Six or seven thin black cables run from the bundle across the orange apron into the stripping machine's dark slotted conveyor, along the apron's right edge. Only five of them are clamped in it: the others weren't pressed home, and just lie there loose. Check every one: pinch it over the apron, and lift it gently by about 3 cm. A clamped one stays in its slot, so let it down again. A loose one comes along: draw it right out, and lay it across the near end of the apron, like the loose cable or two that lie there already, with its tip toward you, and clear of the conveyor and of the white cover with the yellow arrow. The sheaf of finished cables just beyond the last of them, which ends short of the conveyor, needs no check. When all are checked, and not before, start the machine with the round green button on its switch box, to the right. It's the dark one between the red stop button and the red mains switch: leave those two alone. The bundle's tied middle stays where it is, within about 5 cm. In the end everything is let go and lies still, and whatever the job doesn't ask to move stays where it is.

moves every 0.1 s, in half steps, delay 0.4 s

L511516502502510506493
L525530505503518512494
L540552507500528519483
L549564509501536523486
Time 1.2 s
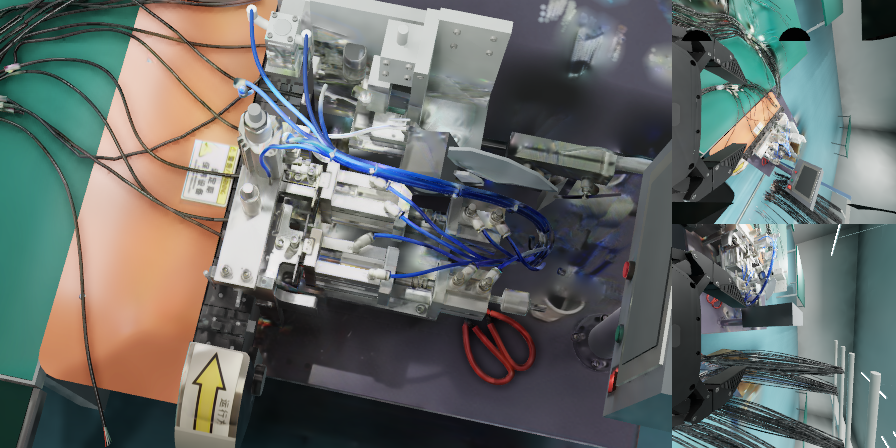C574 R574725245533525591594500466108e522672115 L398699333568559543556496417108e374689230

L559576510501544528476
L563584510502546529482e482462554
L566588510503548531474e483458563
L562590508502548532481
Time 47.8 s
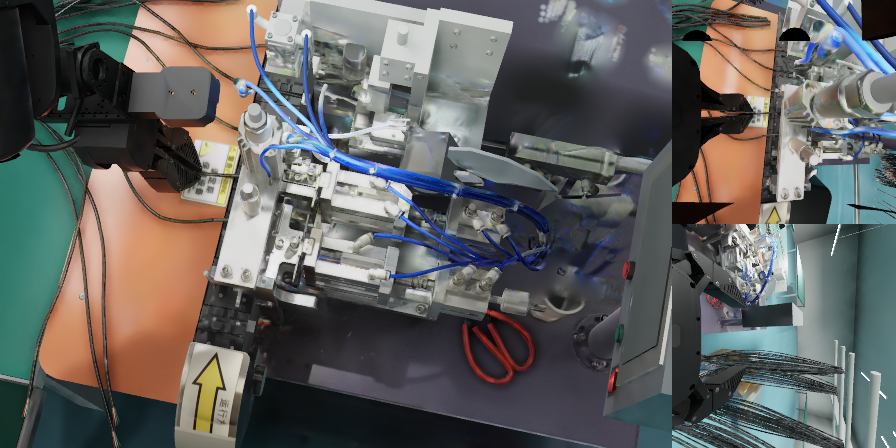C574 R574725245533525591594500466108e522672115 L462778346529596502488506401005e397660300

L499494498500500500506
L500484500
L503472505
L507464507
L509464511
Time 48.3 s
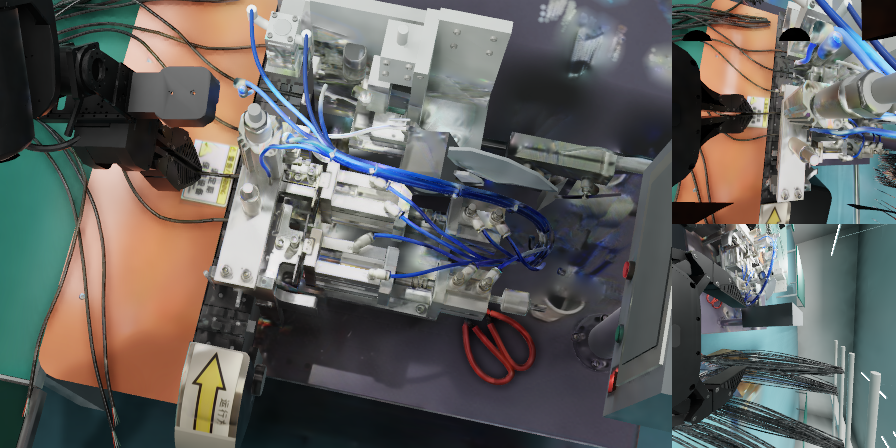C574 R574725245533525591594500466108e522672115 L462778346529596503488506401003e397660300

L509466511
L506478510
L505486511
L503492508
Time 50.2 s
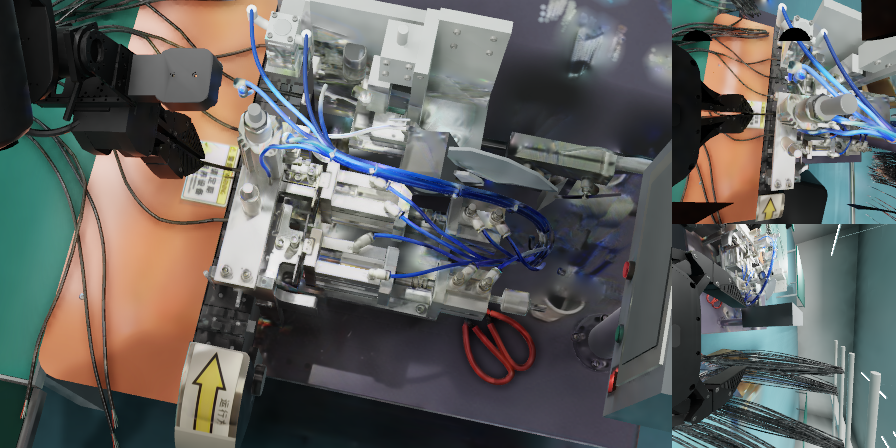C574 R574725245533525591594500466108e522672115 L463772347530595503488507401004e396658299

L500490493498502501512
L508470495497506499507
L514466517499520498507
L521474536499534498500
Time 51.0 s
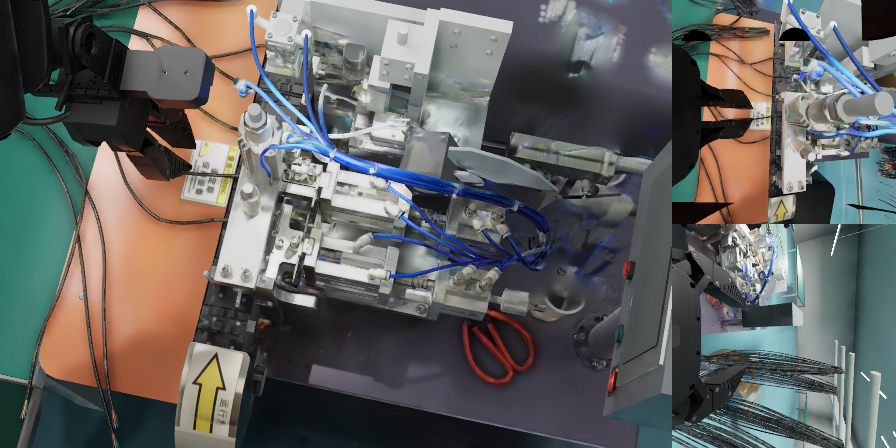C574 R574725245533525591594500466108e522672115 L461772350528596500479506402018e398659300

L507530529499524503500
L501536509499506503500
L502532492
L508528490
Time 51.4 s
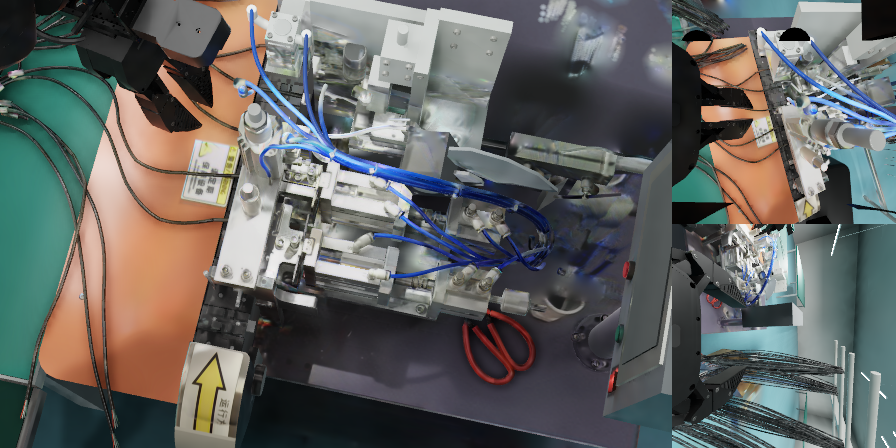C574 R574725245533525591594500466108e522672115 L464771361528596492451507413021e413664307

L511518491498502497495
L510512489499502498495
L508508490499502498492
L510504489497502499492
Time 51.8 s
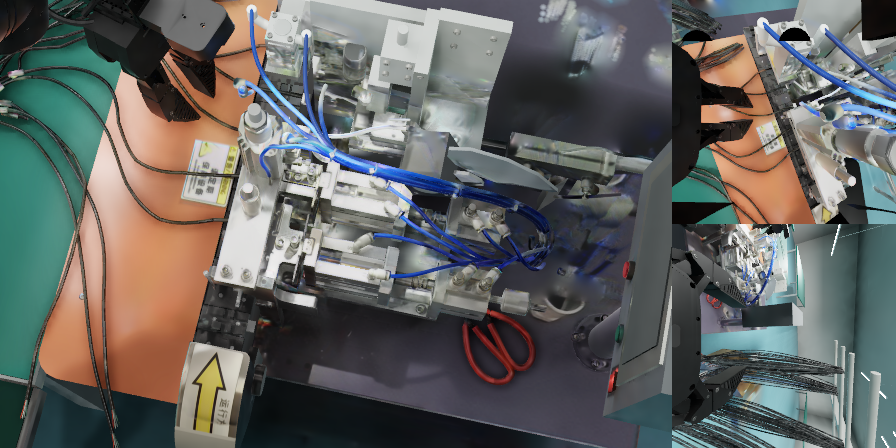C574 R574725245533525591594500466108e522672115 L463776365525596491446506416024e423672308

L508504490497502499492
L512504490499504498493
L511504488498504497494
L506504491497502499495
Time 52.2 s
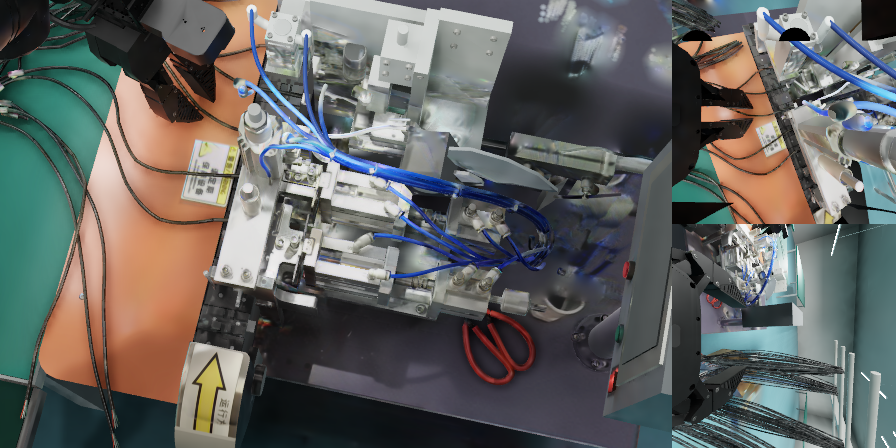C574 R574725245533525591594500466108e522672115 L463778365526596491446507416018e425674308

L502504496498500501495
L503504498500500500495
L502502496
L502502496
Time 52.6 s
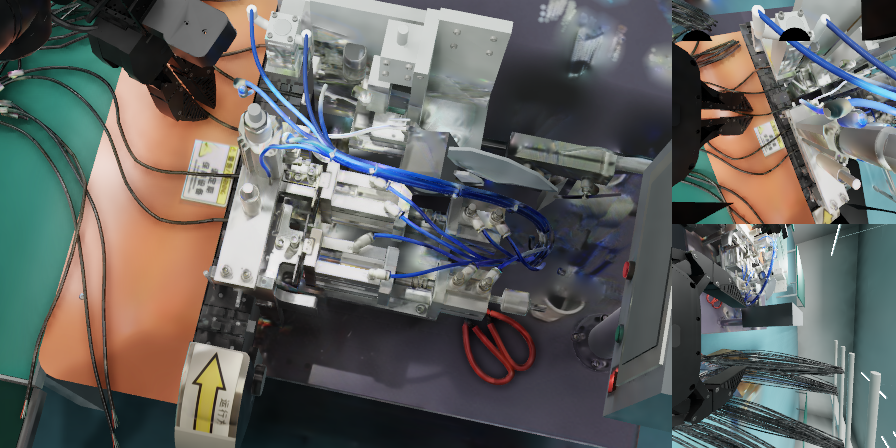C574 R574725245533525591594500466108e522672115 L464778364526596490445506417008e425674308

L502502496
L502502496
L502494496500502500506
L503486498
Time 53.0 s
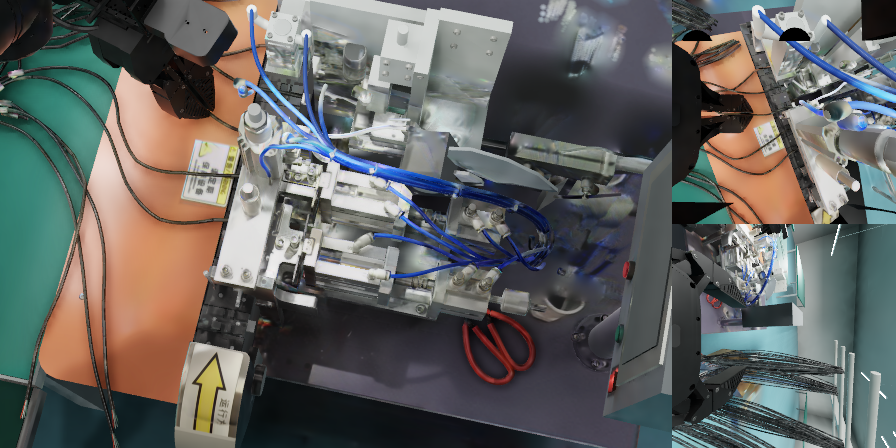C574 R574725245533525591594500466108e522672115 L465778364526596490446506416003e425674308

L507472500
L509464504
L512464504
L512468504
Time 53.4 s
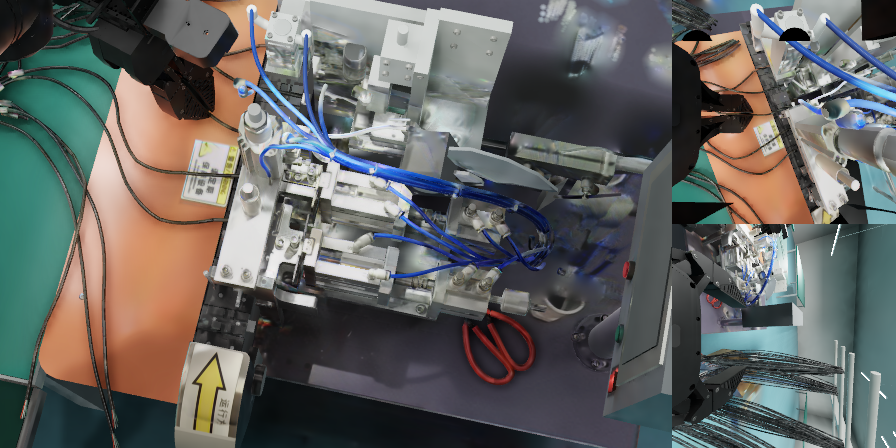C574 R574725245533525591594500466108e522672115 L464778364526596490446506416003e424673308

L511480502
L506490501
L501496502
L499496503
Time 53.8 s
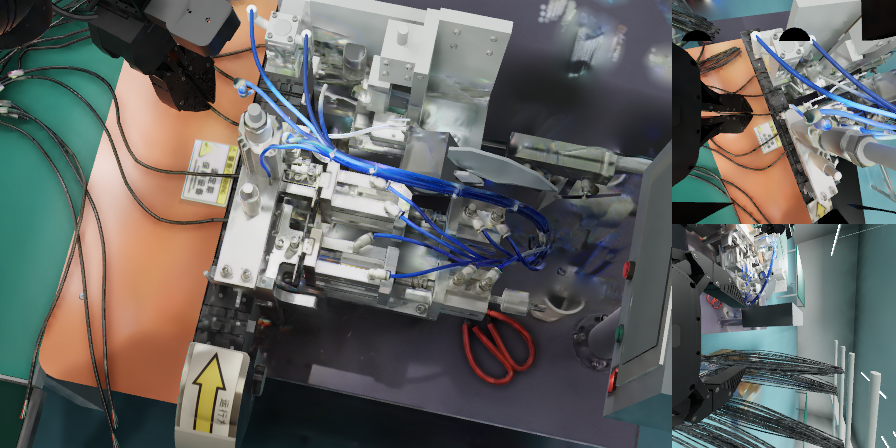C574 R574725245533525591594500466108e522672115 L465772364526596490445506416004e422669308

L500496504
L502496503
hold
hold
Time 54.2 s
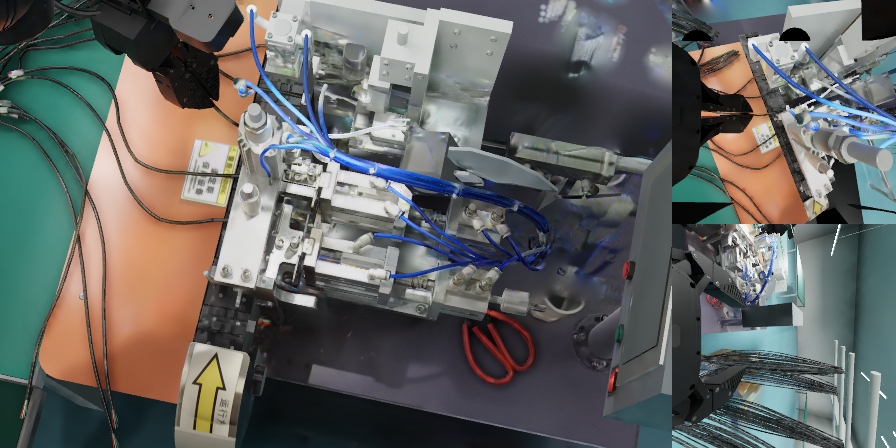C574 R574725245533525591594500466108e522672115 L466771364526596490445506417004e421667309

L497514499
L493530497
L491540494
L495540492
L497524495498500501514
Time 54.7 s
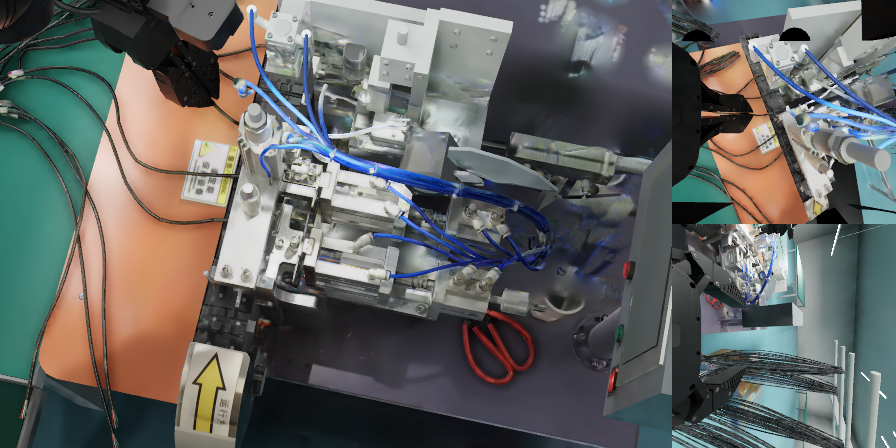C574 R574725245533525591594500466108e522672115 L466771365526596490445506417004e421668308

L500512493497500499508
L503486498501500497512
L500468500502500499507
L508464521510500496506
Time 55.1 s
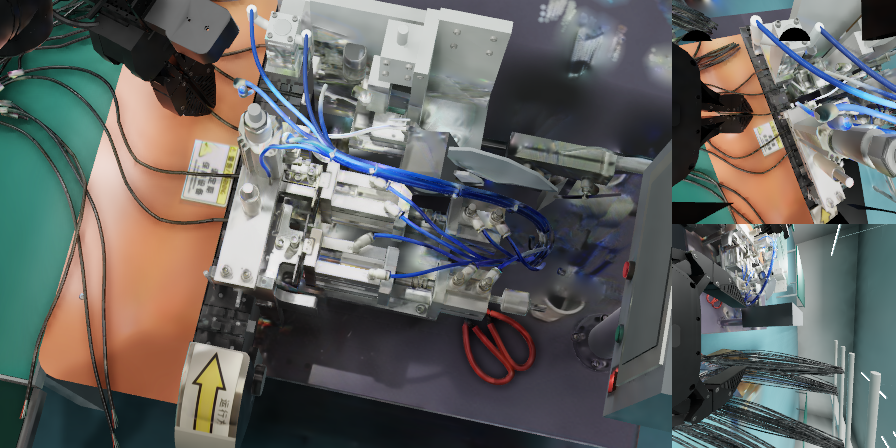C574 R574725245533525591594500466108e522672115 L465777364526596490445506417005e424672308

L516474537517498494500
L516496544521496492500
L516512544522498490500
L508522523512500497500
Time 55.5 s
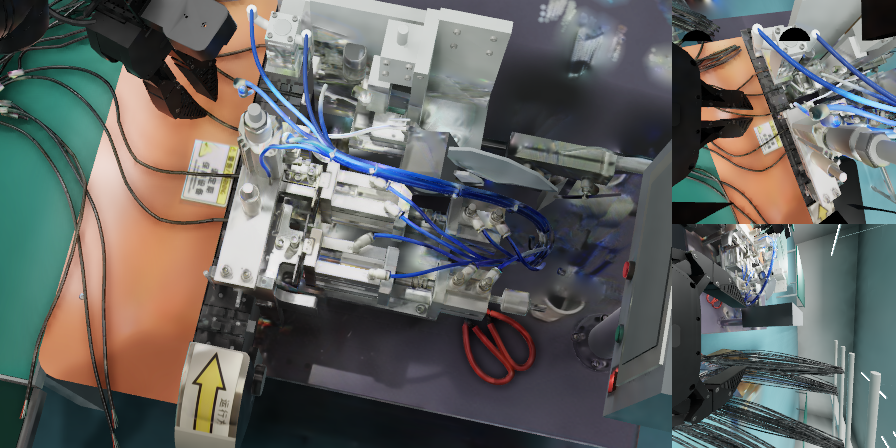C574 R574725245533525591594500466108e522672115 L465774365527596492446508416016e422670308

L504524502
L501524497
L500524496
L499518498
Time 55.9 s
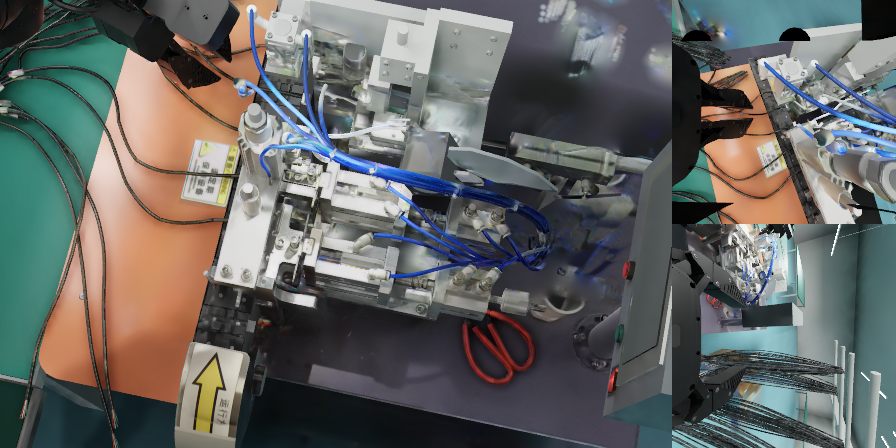C574 R574725245533525591594500466108e522672115 L469773374532594507448523418018e420669308

L502510499
L502506499500500500495
L501504497499500498495
L502504496499500498492
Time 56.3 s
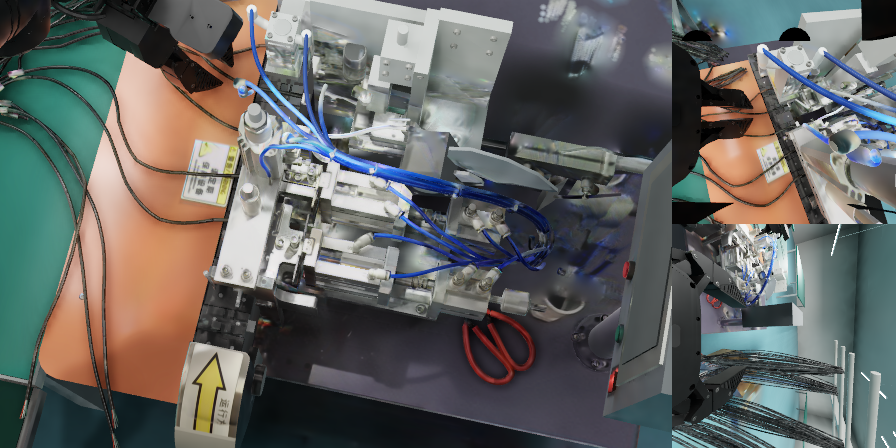C574 R574725245533525591594500466108e522672115 L469777375532594507448524418018e424672308

L501504497500500500493
L502502496500500500495
L499500498500500500495
L497500502500500500495
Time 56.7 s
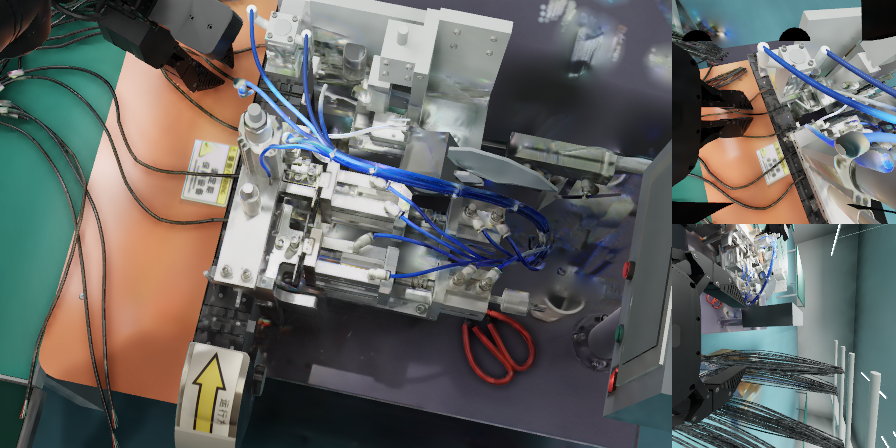C574 R574725245533525591594500466108e522672115 L469777375533594507448524418014e425673308

L498500501500500500495
L496504498
L496502498
hold
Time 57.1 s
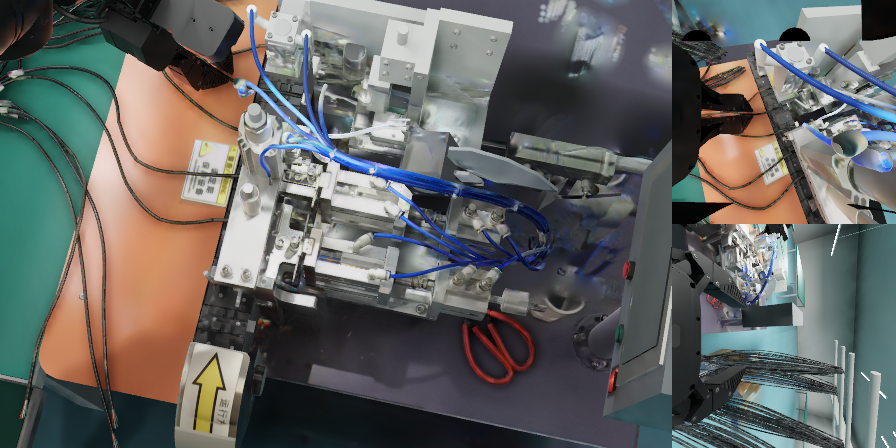C574 R574725245533525591594500466108e522672115 L469777375533594507448524418004e424673308

L498494501498500501506
L501486502
L504474502
L507466500
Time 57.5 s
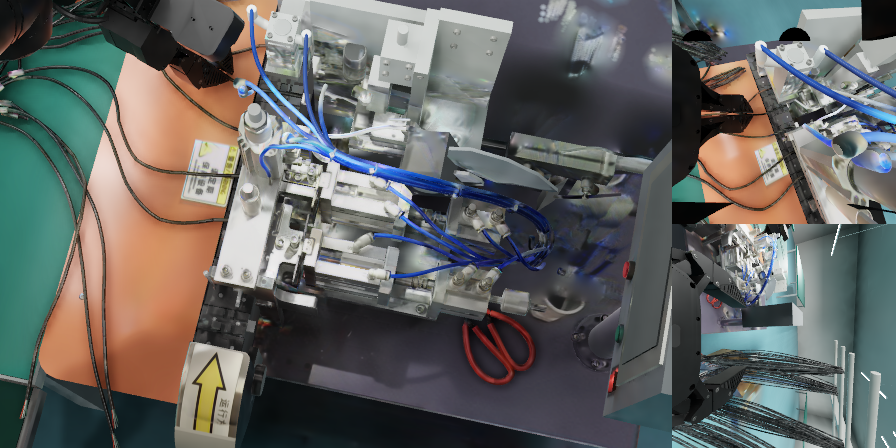C574 R574725245533525591594500466108e522672115 L469777375533594507448524418003e424673308

L508466502
L508470502
L507480503
L505488504
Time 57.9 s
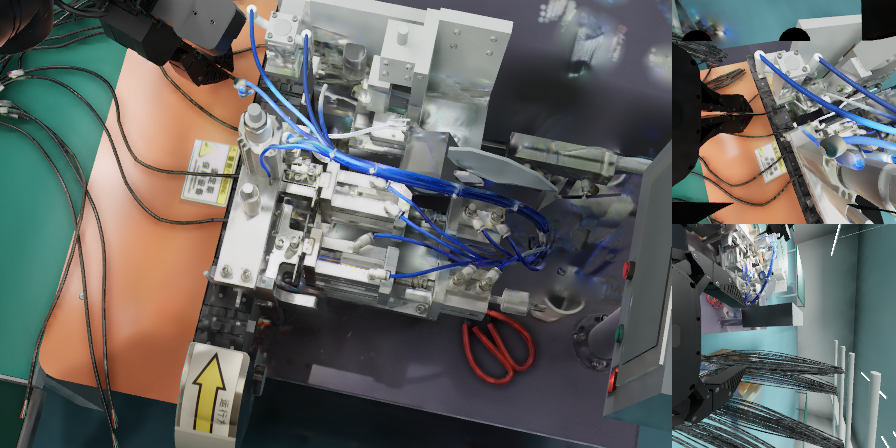C574 R574725245533525591594500466108e522672115 L470775374532594506448523418003e423671308

L505492504
L505494504
L505494504
L505496504
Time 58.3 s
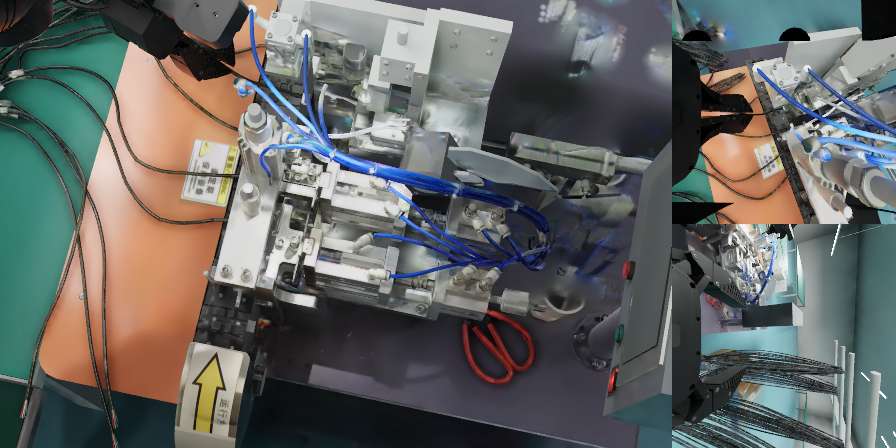C574 R574725245533525591594500466108e522672115 L470771374532595506448523418004e420667308

L502496503
L502498503
hold
L497516499500496500500
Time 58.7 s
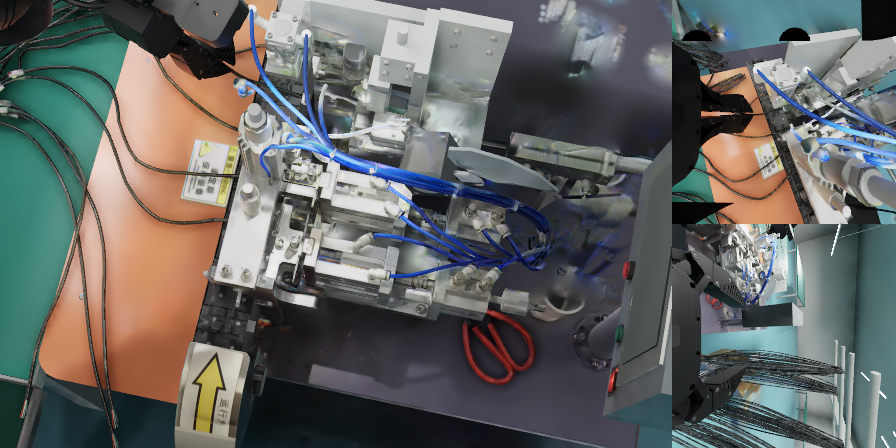C574 R574725245533525591594500466108e522672115 L471770374532594506448523418003e420667308

L491532496499492498500
L490540495497490499500
L490540492496488500500
L494526494496492500514
L497512495498498501508
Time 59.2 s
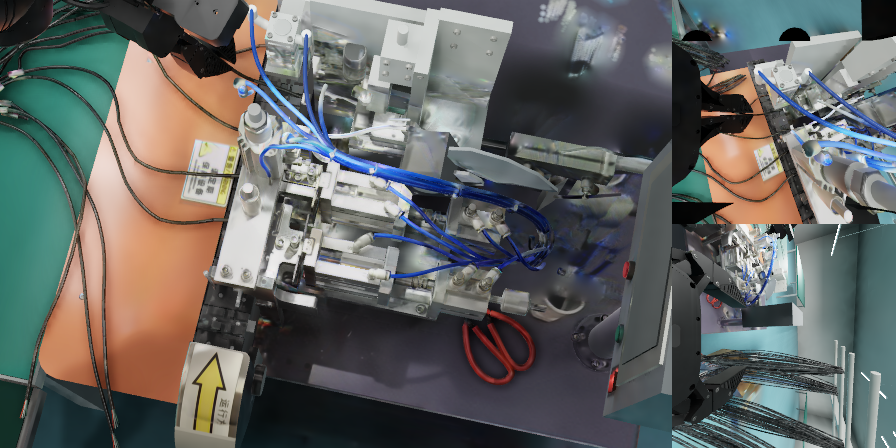C574 R574725245533525591594500466108e522672115 L470771375533594507450524417003e420668308

L500490496498498501512
L502474496497496499507
L502472506493476497505
L504478510489458498500
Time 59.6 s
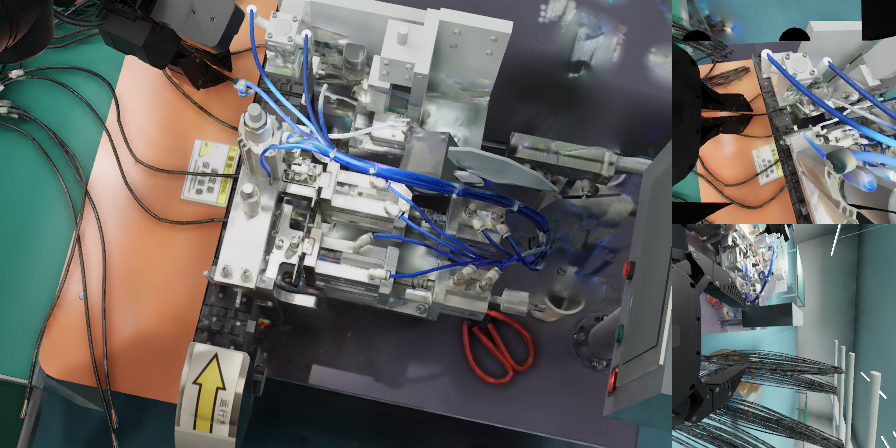C574 R574725245533525591594500466108e522672115 L469777374533594507456522413009e421671308

L508488512486450497500
L511494514485448495500
L507498515485446495505
L510496515487446494505
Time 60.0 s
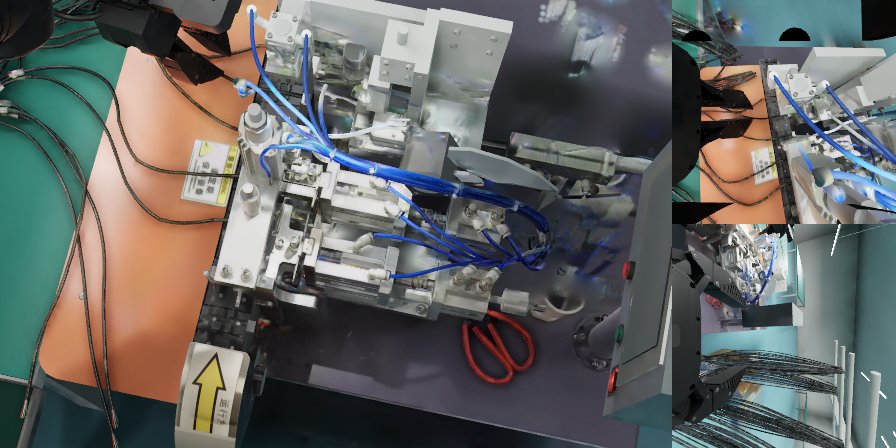C574 R574725245533525591594500466108e522672115 L468772376532594509468519407017e418667308

L509498504492472498500
L507502496
L506504494
L502504496
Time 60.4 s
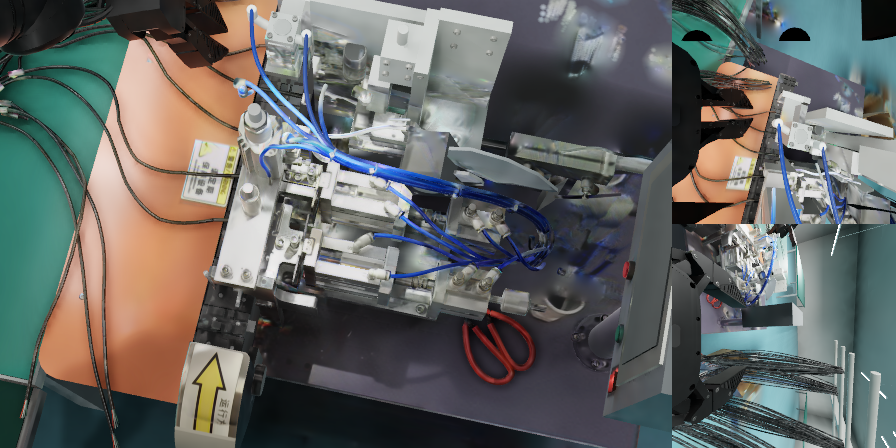C574 R574725245533525591594500466108e522672115 L469770381531594512509510401019e417665308

L502504496
L502504496
L500504496
L500502496
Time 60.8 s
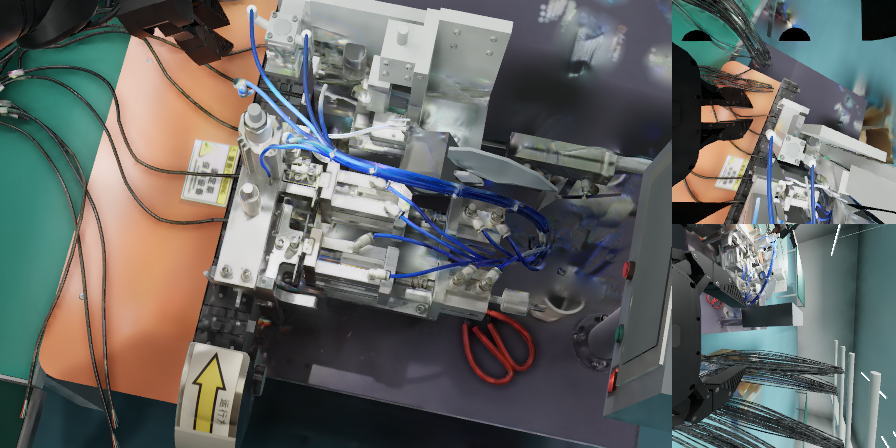C574 R574725245533525591594500466108e522672115 L470770381530594513517508402022e418665308

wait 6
L497512502497490499495
L492524503493484497495
L497528499496490498494
L500528500
L504524500
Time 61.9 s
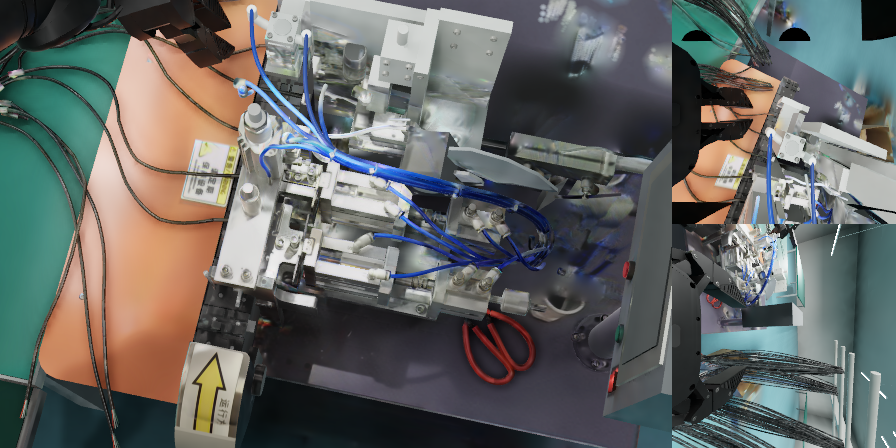C574 R574725245533525591594500466108e522672115 L470771381530594512518507402021e418666308

L504520500
L504512500
L505508497
L505504497499500498495
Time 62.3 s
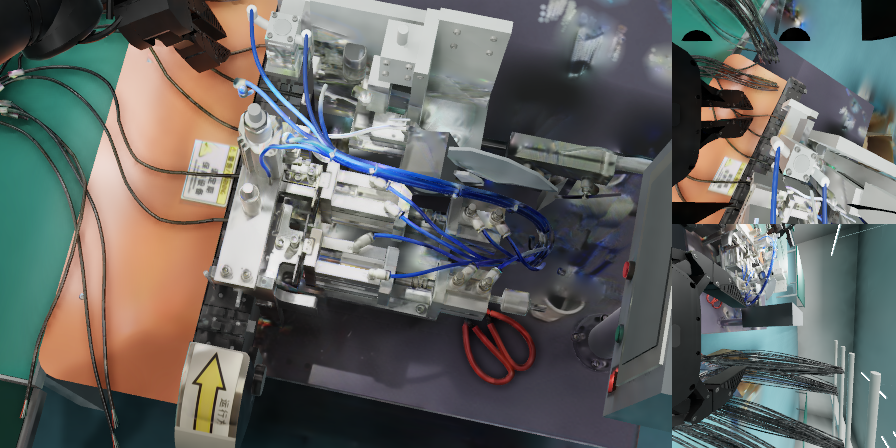C574 R574725245533525591594500466108e522672115 L468776381530595512523505403016e420669308

L504504495499500498495
L502504496500500500493
L502504496500500500494
L501504497500500500495
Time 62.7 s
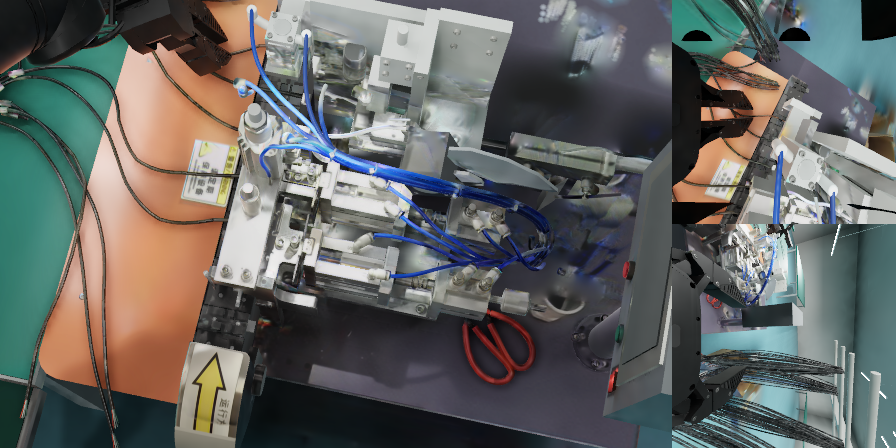C574 R574725245533525591594500466108e522672115 L468778381531594512524505403015e421670308

L501504497498500501495
hold
hold
hold
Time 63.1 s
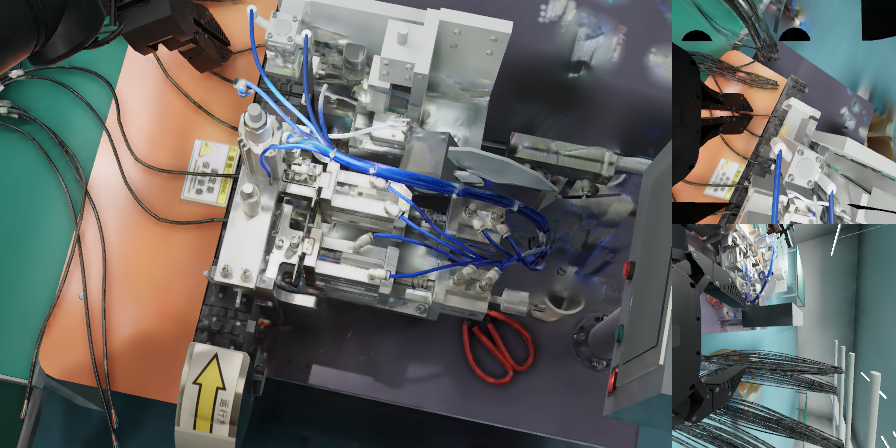C574 R574725245533525591594500466108e522672115 L469778381531594512524505403005e421670308

hold
L501494497500500500505
L501486497
L504472500
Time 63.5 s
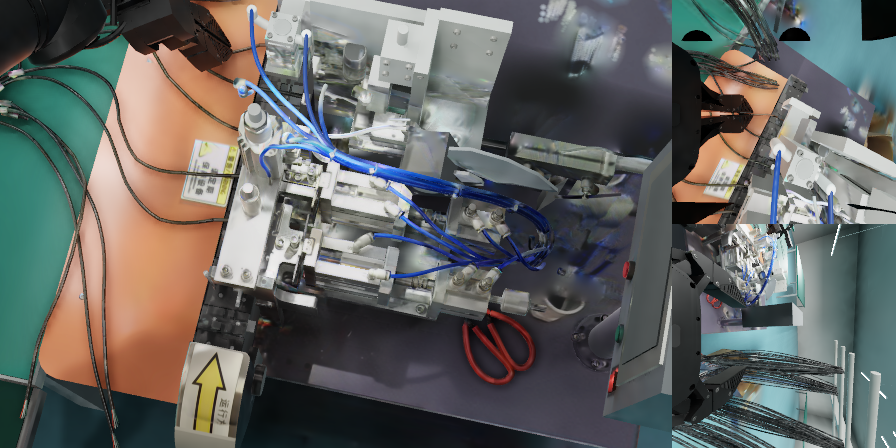C574 R574725245533525591594500466108e522672115 L469778381531594512524504403003e421670308

L507462503
L508462505
L509468504
L508480505
L506488506
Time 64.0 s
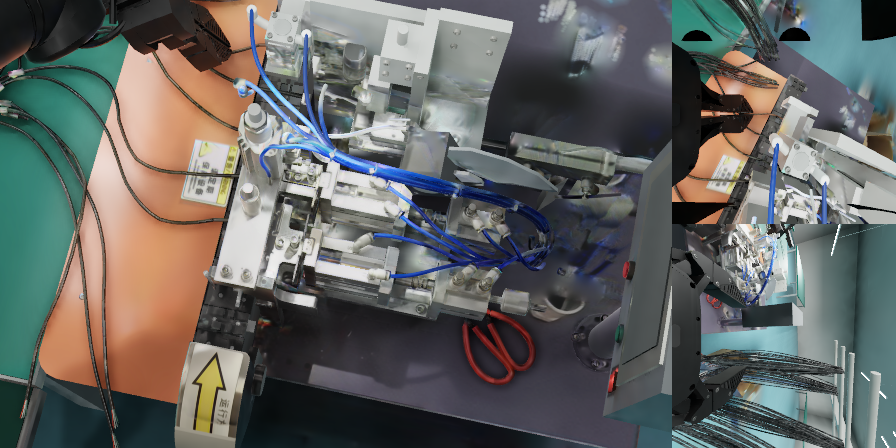C574 R574725245533525591594500466108e522672115 L469775380530595512524504403003e420668308

L505492504
L505492504
L505492504
L504496502
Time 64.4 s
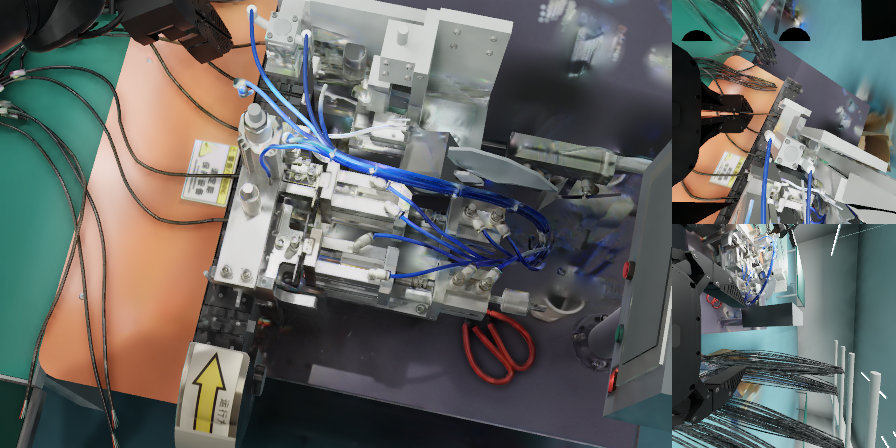C574 R574725245533525591594500466108e522672115 L470771380530595512524504403003e418666308

L503496501
hold
hold
hold
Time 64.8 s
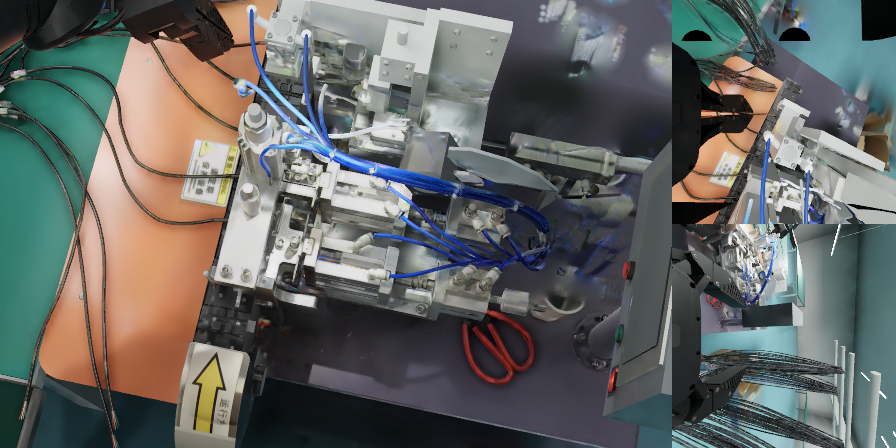C574 R574725245533525591594500466108e522672115 L470771380531595512524504403003e418665308

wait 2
L498514501
L494530502
L492542498
L491542496
L495528496498500501514
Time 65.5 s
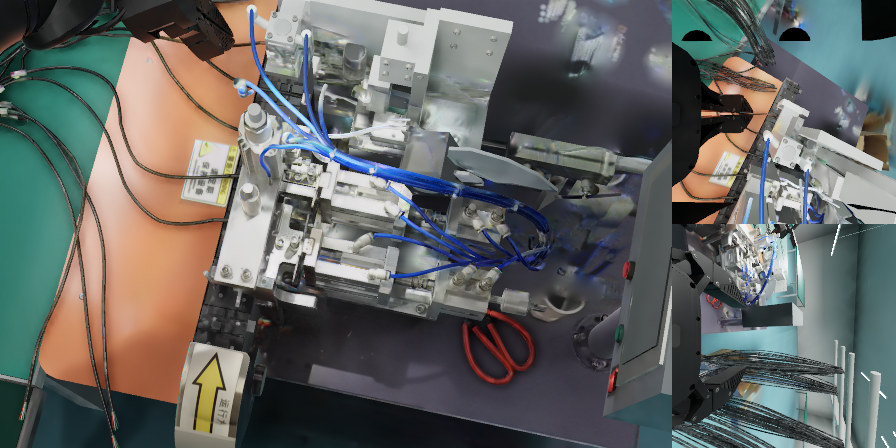C574 R574725245533525591594500466108e522672115 L470770380531594512524505403003e418666308

L497514495498500501509
L498488497500500500512
L498470497500500500508
L489454486501506502507
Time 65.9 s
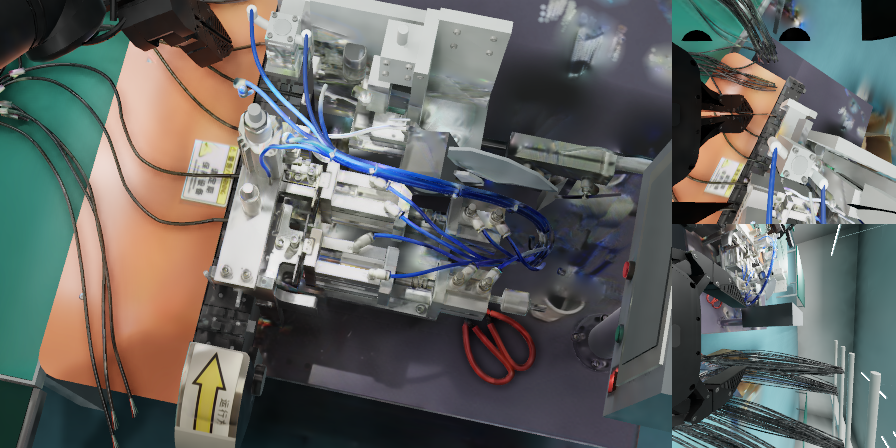C574 R574725245533525591594500466108e522672115 L469777381531594512524505403004e420669308

L481450470501512502500
L467462448499532503500
L461474432499552503500
L455490426501560502500
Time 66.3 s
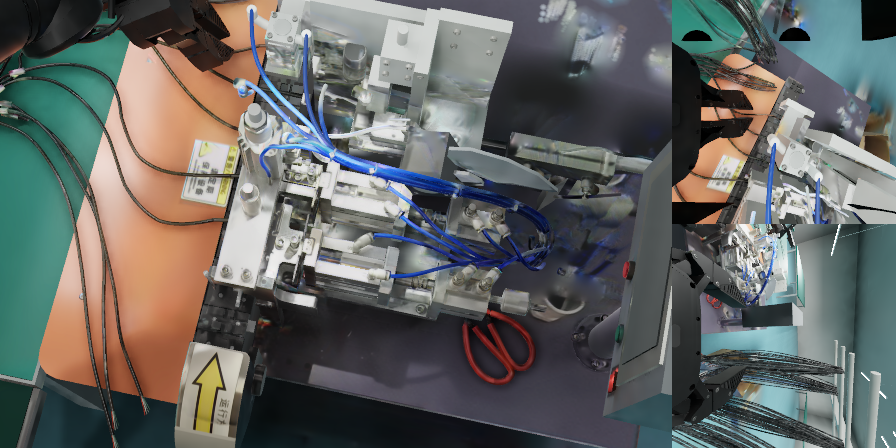C574 R574725245533525591594500466108e522672115 L469773380531594512523505403016e418667308

L454500428502562503500
L454508428500564504500
L455508429500564504500
L451510434502562503500
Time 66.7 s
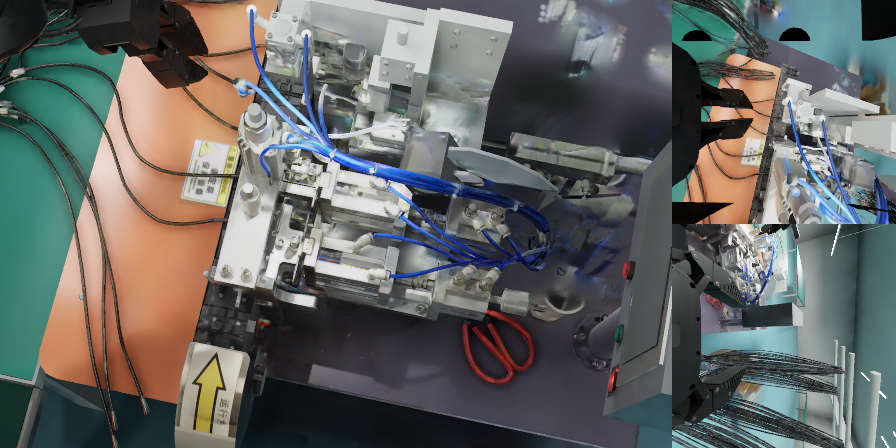C574 R574725245533525591594500466108e522672115 L463765370533594504494506400019e406661305

L451510434502562503500
L451510434500562504500
L450510432500564504500
L451510434500564504500
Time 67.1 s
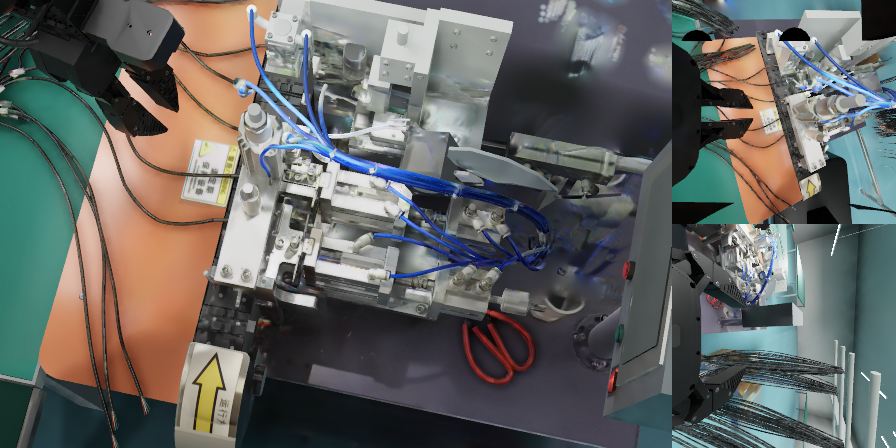C574 R574725245533525591594500466108e522672115 L455765355530595491448508415019e401660302

L456508435502564503500
L457506437502564503500
L460506433499562503500
L464506440501554502500
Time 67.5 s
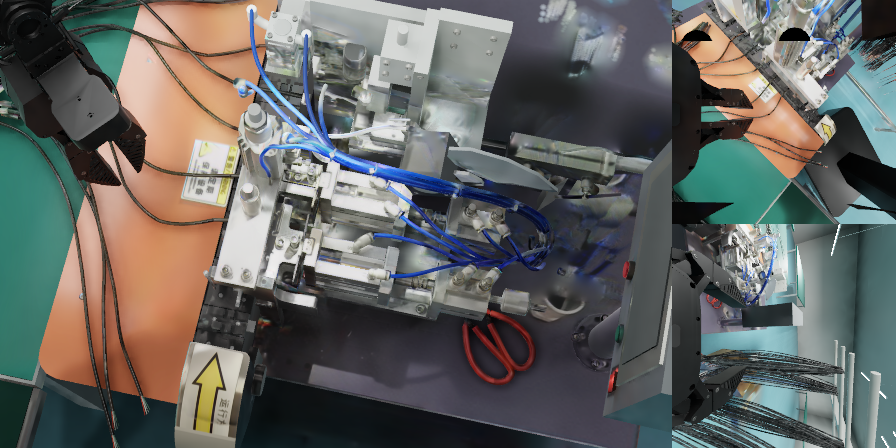C574 R574725245533525591594500466108e522672115 L446766341520596480414508449019e400660301

L468504447501548502500
L480500461501536502500
L487500473500526500500
L493500485500514500500
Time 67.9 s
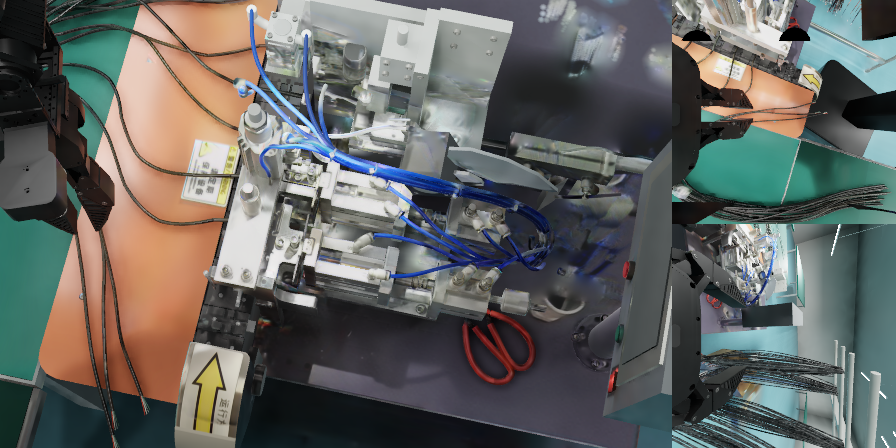C574 R574725245533525591594500466108e522672115 L437767328508597476400506493019e399659301

L497500495
hold
L497502499
hold
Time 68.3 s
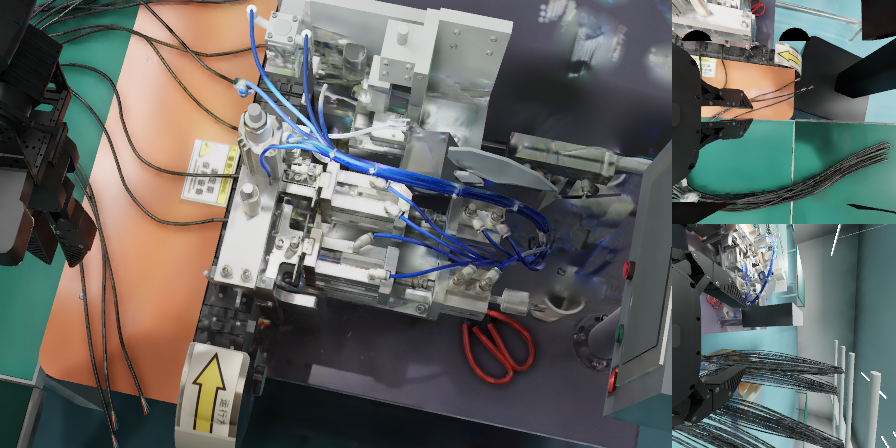C574 R574725245533525591594500466108e522672115 L433768321501597475402505517019e397658300

L497502499
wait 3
L511482488492490495500
L526464478486478490500
L538444474481468486500
L545430466475462483500
L555426463474460481494
L561428461474458481494
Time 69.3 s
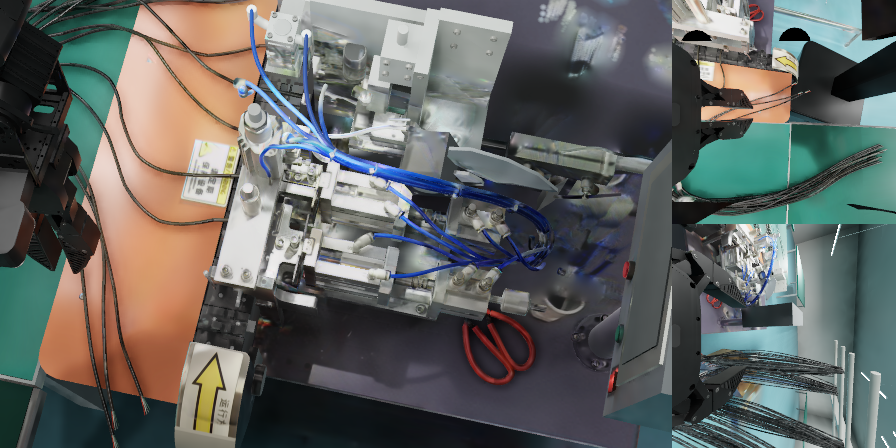C574 R574725245533525591594500466108e522672115 L435765319505596472401508513019e395658299

L579444464473458480493
L594460468473460480495
L602476470475462483500
L603488472476464485500
